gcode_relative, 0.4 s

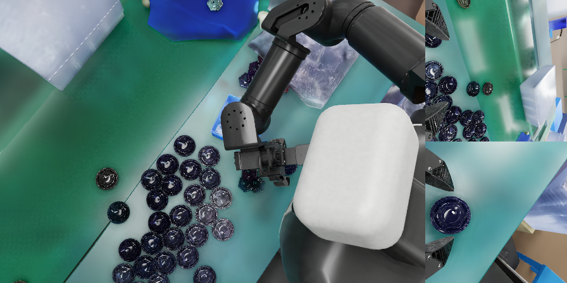R 117 -95 10, -34 -30 -89, -65 76 -1, 72. L 259 439 202, 74 -33 -59, -38 -92 3, 92. Camera 219 119 1098, 9 -13 -99, -81 -59 0

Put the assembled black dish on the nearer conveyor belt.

T1 G91 G1 X-0.2 Y0.4 Z-0.1 A0.2 B0.2 C0.1 S55.9
